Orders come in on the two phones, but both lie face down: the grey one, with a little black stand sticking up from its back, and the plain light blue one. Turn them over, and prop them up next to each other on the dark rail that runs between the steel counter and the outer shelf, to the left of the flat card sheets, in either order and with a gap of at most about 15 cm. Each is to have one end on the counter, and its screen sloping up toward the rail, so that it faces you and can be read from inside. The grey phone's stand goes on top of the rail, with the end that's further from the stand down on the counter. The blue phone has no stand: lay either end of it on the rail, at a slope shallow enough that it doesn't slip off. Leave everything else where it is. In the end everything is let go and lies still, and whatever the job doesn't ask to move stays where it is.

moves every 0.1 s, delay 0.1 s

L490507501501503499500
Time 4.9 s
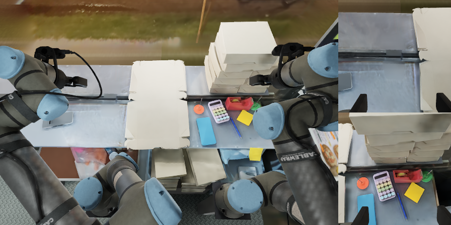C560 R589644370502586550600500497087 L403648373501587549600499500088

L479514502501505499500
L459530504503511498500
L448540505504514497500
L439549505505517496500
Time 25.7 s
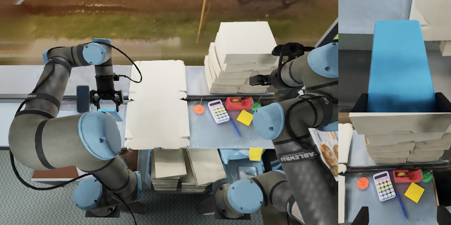C560 R589644370502586550600500497087 L422693366498574433600503500085

L440543507468502498490
L447551507468502498490
L468548506475501499490
L483539504483501499490
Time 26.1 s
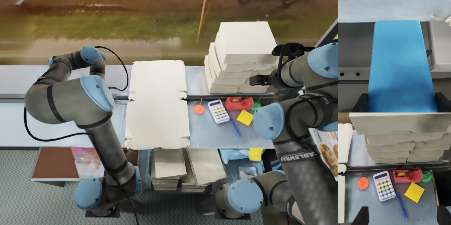C560 R589644370502586550600500497087 L401709368497542409600500497085

L496520502493500500490
L498509501
hold
hold
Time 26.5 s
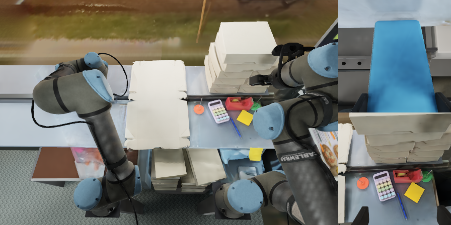C560 R589644370502586550600500497087 L398716369497532405600500497085

hold
L500501509
L500503518
L500506532
L501507538
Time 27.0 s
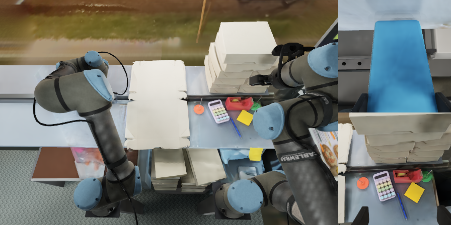C560 R589644370502586550600500497087 L398717373497532405600500497085

L501509543504501500490
L502510543507501500490
L501512543513500499490
L501514543515500499490
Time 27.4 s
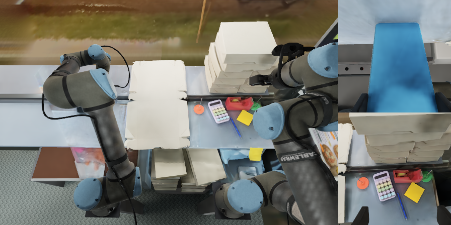C560 R589644370502586550600500497087 L399719386496536407600500496085

L501517542519500499490
L501518542520500500490
L501520541523500500490
L501519541525500500490
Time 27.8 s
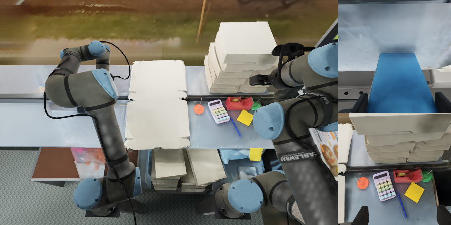C560 R589644370502586550600500497087 L399727403498558419600500497085

L501523539530500500490
L501525538533500499490
L501526533537500499490
L501525530539501499490
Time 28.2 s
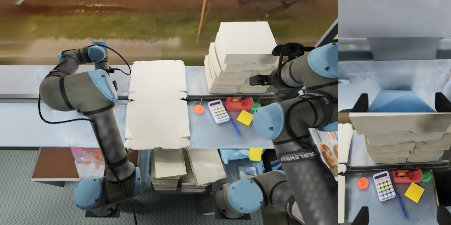C560 R589644370502586550600500497087 L400736418498584446600500497085

L500522523536500500490
L500518519531500500490
L500512512522500500490
L500508508516500500490
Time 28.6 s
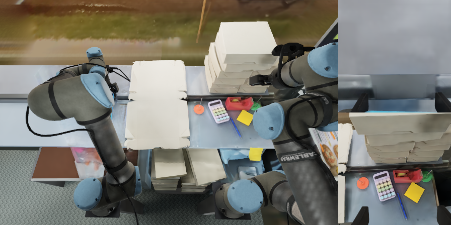C560 R589644370502586550600500497087 L400744426499599486600500497085

L499503504508500500490
L499500502503500500490
hold
hold
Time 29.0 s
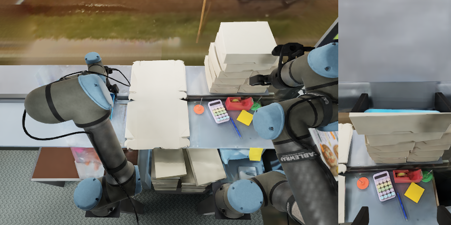C560 R589644370502586550600500497087 L400745427500600496600500497085

hold
hold
L500500500500500500514
L500500500
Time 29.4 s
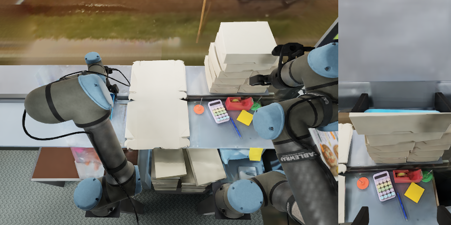C560 R589644370502586550600500497087 L400745427500600496600500497085

L500499500
hold
hold
hold
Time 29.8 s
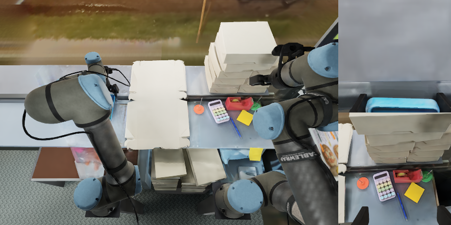C560 R589644370502586550600500497087 L400745427500600496600500497088

L500496501
L500493501
L500483501
L501475501
L500459501
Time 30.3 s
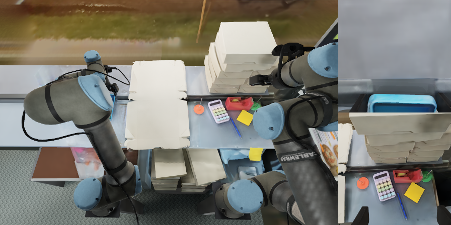C560 R589644370502586550600500497087 L400742428500600496600500497088

L500451502
L500449502
L500455502
L501474501
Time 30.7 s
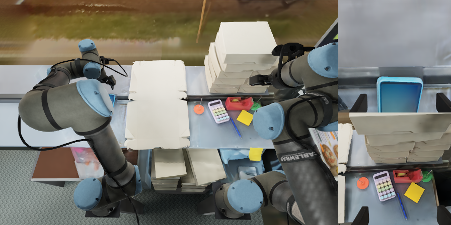C560 R589644370502586550600500497087 L400725428500600496600500497088

L501489500
hold
hold
hold
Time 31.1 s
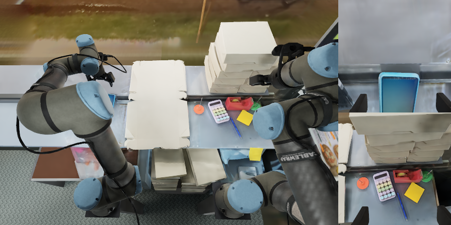C560 R589644370502586550600500497087 L400720428500600496600500497088

hold
hold
hold
hold
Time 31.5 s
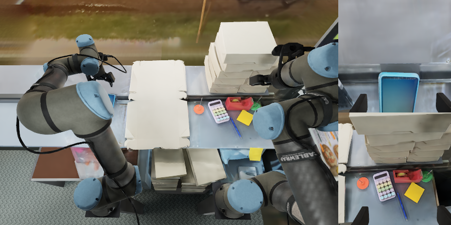C560 R589644370502586550600500497087 L400720428500600496600500497088

hold
hold
hold
hold
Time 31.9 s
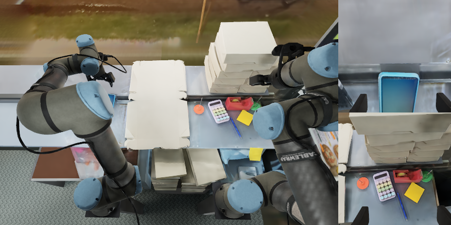C560 R589644370502586550600500497087 L400720428500600496600500497088

hold
hold
hold
hold
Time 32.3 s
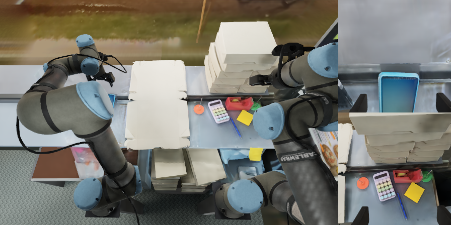C560 R589644370502586550600500497087 L400720428500600496600500497088

done
